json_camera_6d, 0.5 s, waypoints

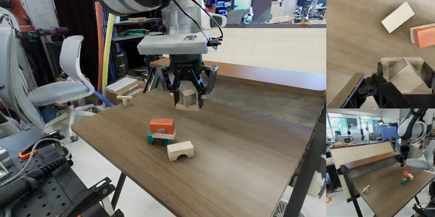R 66 -14 495, 12 88 45, -89 -10 44, 59. Camera 334, -9 -89 -45
{"arm": {"position": [0.066, -0.014, 0.495], "rotation": [-0.433, 0.454, -0.778, -0.893, -0.102, 0.438], "gripper": 0.059}}

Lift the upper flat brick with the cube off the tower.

{"arm": {"position": [0.107, 0.033, 0.541], "rotation": [-0.654, 0.394, -0.645, -0.751, -0.239, 0.615], "gripper": 0.019}}
